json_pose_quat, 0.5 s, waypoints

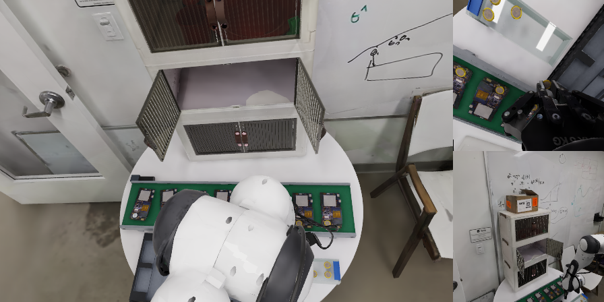R 483 -131 80, 0 0 -100, -58 81 0, 20. Camera 166 -185 1166, 50 20 -84, 14 -98 -15
{"arm": {"position": [0.483, -0.131, 0.080], "rotation": [0.003, -0.304, 0.953, 0.001], "gripper": 0.020}}

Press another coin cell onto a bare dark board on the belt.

{"arm": {"position": [0.534, 0.023, 0.102], "rotation": [-0.001, -0.635, 0.773, -0.001], "gripper": 0.000}}
